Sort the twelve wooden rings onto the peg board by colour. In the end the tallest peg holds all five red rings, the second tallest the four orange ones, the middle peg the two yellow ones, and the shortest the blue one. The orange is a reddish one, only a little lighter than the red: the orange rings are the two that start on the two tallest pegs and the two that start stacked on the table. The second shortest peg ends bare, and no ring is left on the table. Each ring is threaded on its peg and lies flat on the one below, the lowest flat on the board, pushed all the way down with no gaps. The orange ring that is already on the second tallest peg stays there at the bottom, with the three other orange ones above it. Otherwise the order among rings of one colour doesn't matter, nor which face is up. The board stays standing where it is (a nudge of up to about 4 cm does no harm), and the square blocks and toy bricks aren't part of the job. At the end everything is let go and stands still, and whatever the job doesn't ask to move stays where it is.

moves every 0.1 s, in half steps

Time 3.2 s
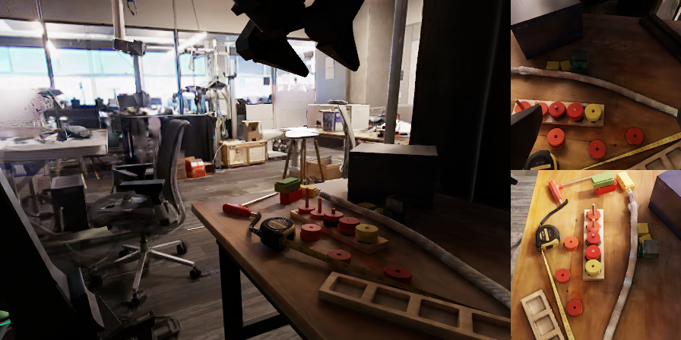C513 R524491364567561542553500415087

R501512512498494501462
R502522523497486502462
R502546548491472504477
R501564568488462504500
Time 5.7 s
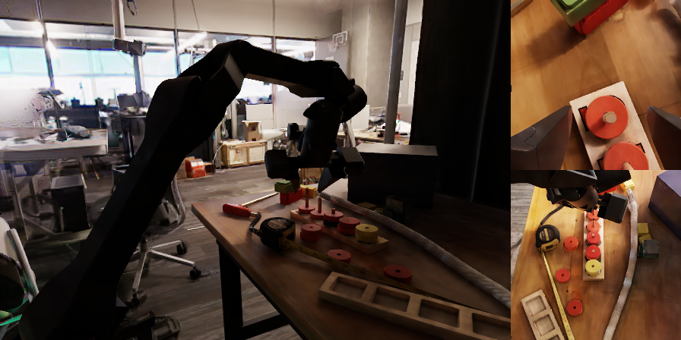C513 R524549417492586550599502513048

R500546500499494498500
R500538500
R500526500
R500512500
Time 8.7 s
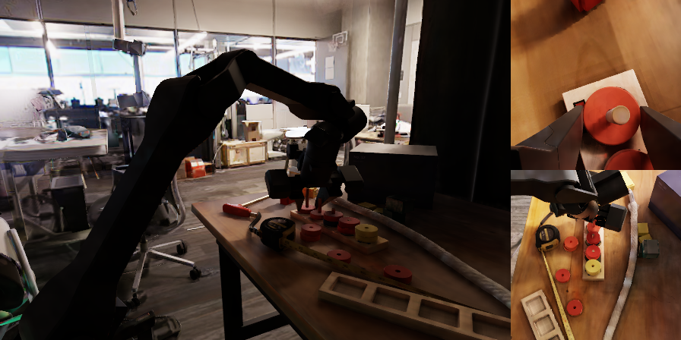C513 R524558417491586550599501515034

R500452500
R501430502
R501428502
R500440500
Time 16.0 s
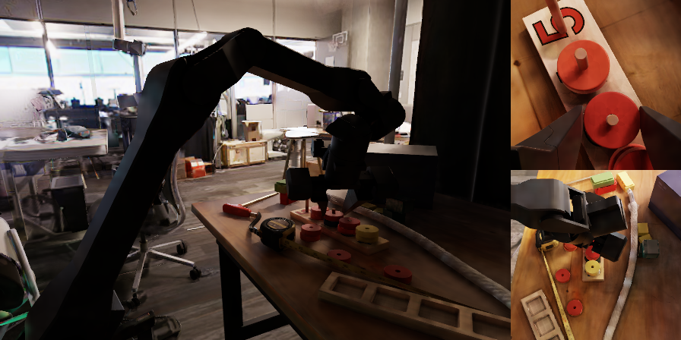C513 R534554400498587549600502502034

R500480500
R500462500
R499452498
R490462514500498500500
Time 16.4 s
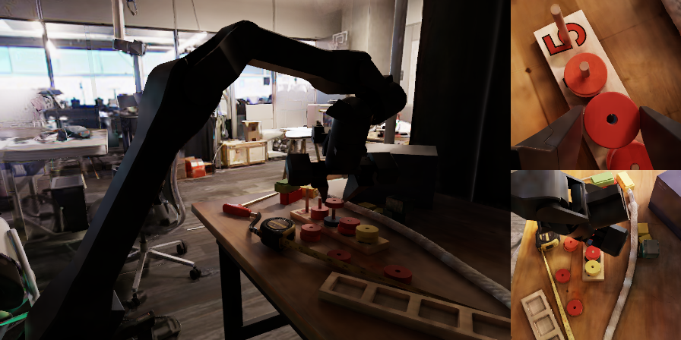C513 R534547400498587549600501502034

R482478530500494500500
R469482553500490500500
R461478566500488500500
R463482565500488500500
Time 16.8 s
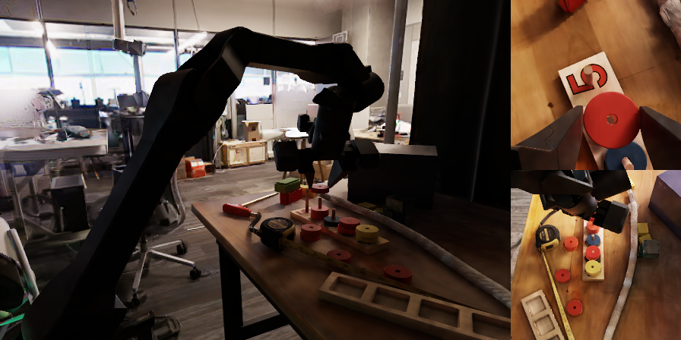C513 R527543411494587549600501509034

R466496556500488500500
R479502537500494500500
R486502525500496500500
R495500511
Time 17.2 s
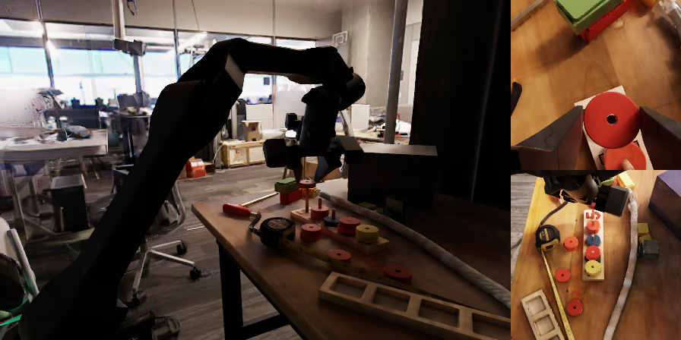C513 R523543417492587549599501514034

R498500504
hold
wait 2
R500502497500504500500
R501504494500510500500
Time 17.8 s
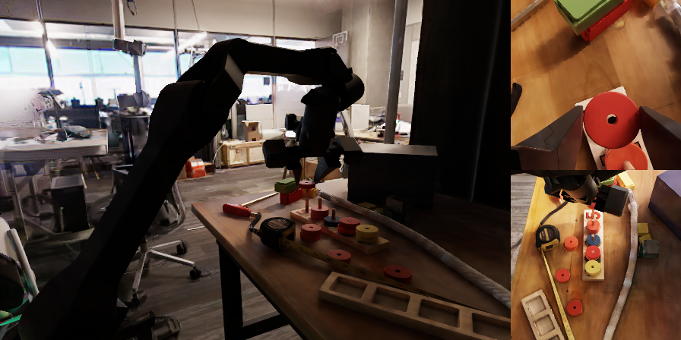C513 R523544417493587549599501512034

R501506494500508500500
R502504499
R500506500
R500508500
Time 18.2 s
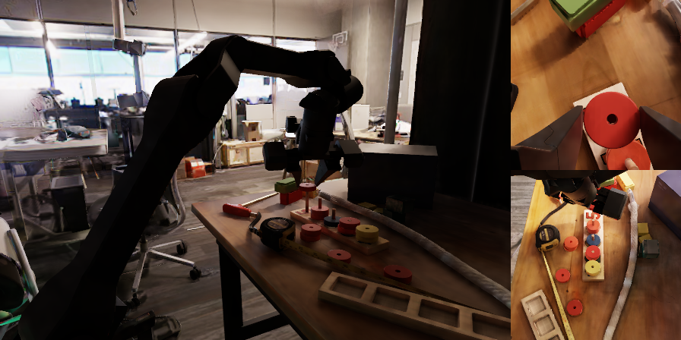C513 R524545417494587549600501509034

R500510500
R499510498
R499512498500498500500
R500516500500496500500
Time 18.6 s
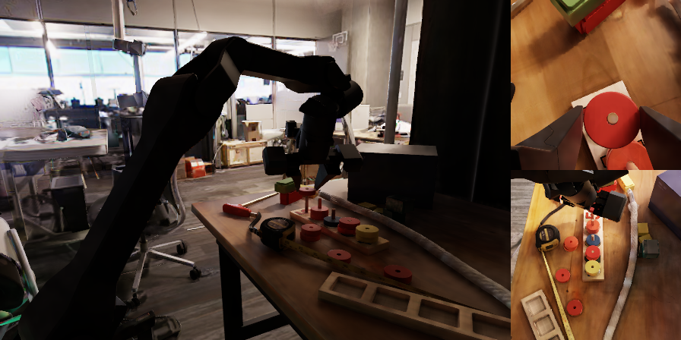C513 R523547417494587549599501510034

R500518500500494500500
R500518500
R500518500500496500500
R500516500
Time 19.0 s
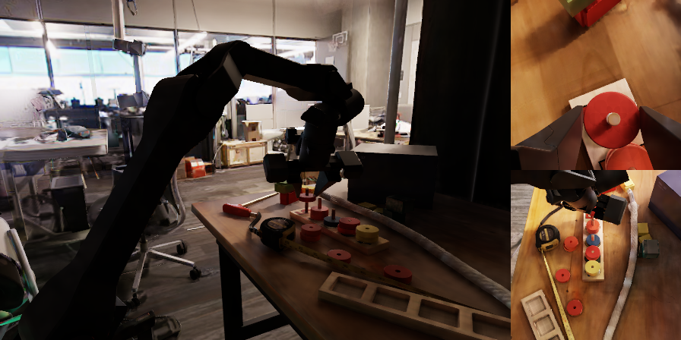C513 R523551417493587549599501513034

R500516500
R500518500
R500516500
R500518500
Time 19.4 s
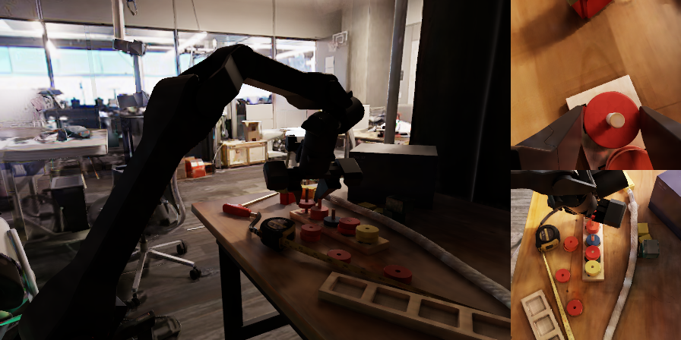C513 R523554417492587548599501514034

R500516500
R500516500
R500510500
hold
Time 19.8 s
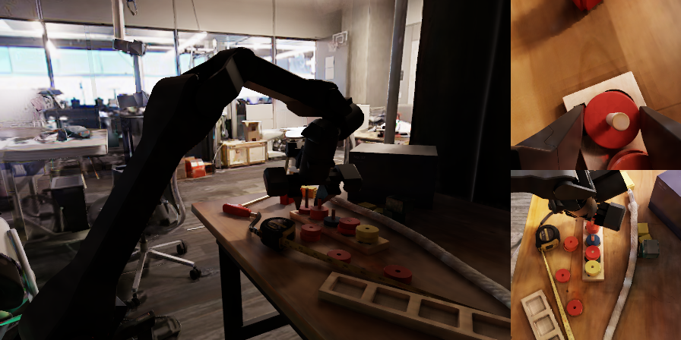C513 R523557417492587549599501514034

hold
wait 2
R499500498498498501515
R500500500500500500515
R500500500500500500508
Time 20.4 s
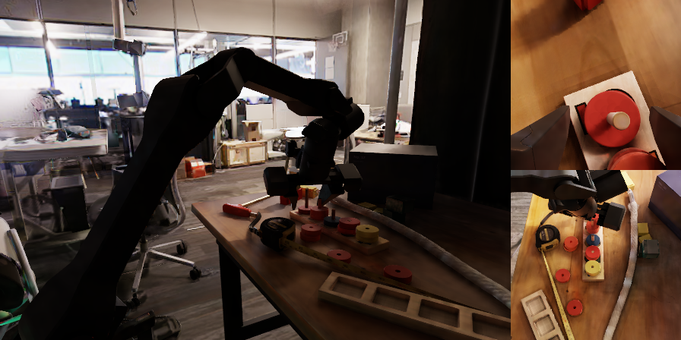C513 R523557417492587548599501514049

hold
hold
hold
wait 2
R500490500
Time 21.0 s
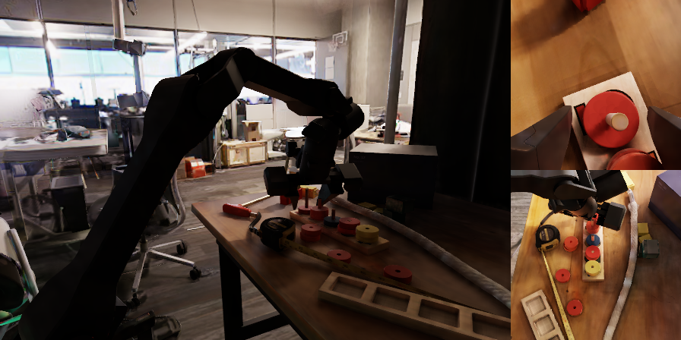C513 R523557417492587548599501514048

R500482500
R499462498
R499448498
R500444500
